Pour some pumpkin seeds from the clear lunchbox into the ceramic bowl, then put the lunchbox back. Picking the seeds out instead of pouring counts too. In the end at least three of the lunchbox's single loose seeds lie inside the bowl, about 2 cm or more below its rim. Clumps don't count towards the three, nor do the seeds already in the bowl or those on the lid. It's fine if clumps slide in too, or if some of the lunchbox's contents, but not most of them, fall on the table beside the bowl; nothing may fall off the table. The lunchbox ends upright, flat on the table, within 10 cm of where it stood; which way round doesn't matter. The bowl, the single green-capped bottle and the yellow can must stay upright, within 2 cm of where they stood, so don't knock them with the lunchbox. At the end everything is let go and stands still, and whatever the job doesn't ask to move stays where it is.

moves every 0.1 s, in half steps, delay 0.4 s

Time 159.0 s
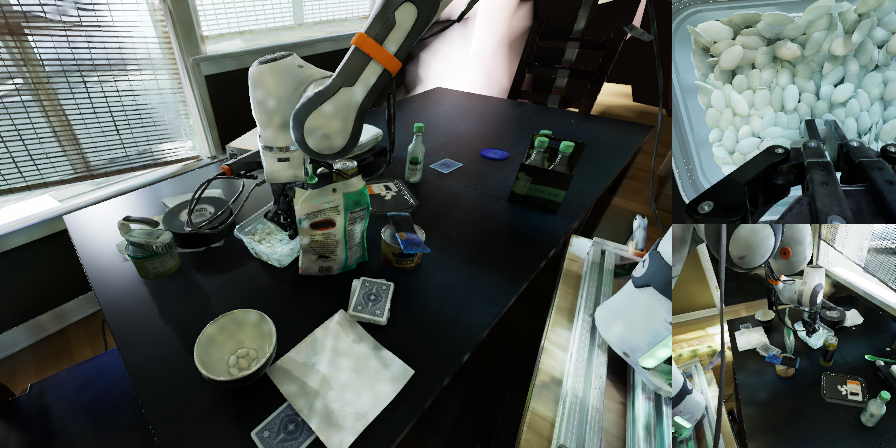C536 R475611389499600500561500580011e568474371

R503504503
R501504503
R501504503
R501504503
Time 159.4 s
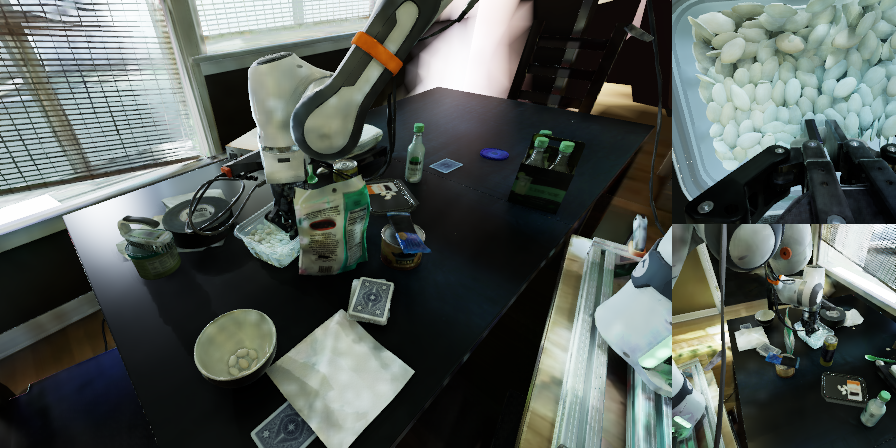C536 R476611388500600500560500580011e568474371

R501504503
R501504503
R501504503
R501504503
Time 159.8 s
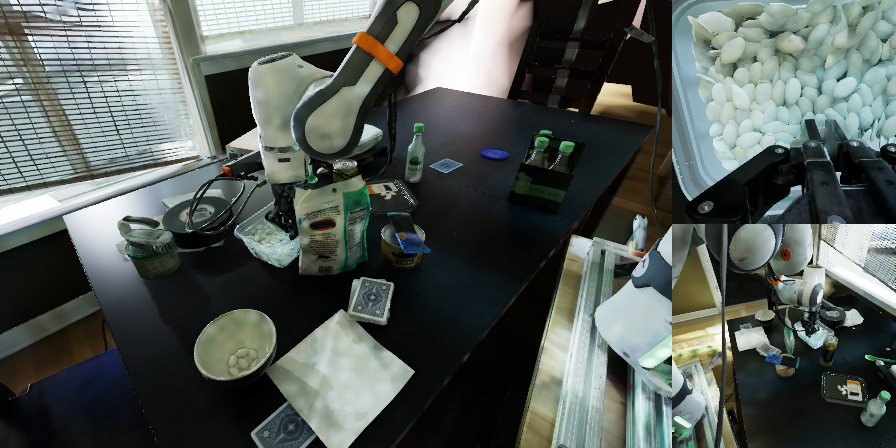C536 R476611388500600500560500580011e568474371

R501504503
R502478501
R502454501
R479420483
R451386467
R425368441
R409364423
R427396441505504504490
R438422440503504503490
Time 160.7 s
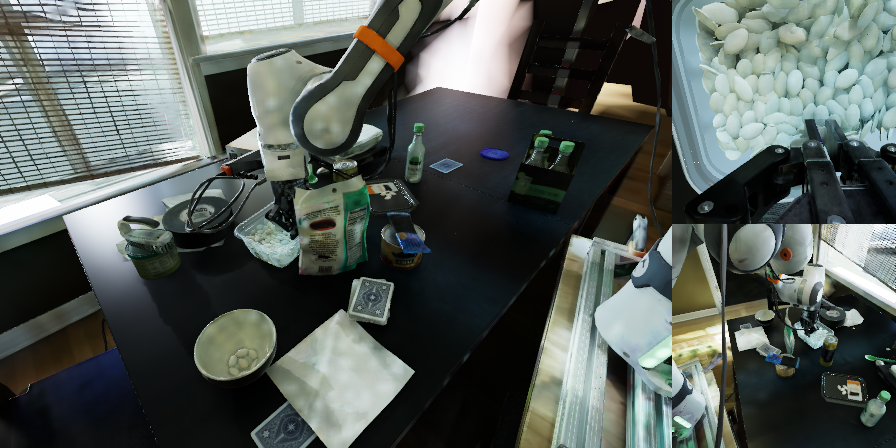C536 R476608386501600498560501580011e569473371

R450442438
R453446431
R458450444
R460452436
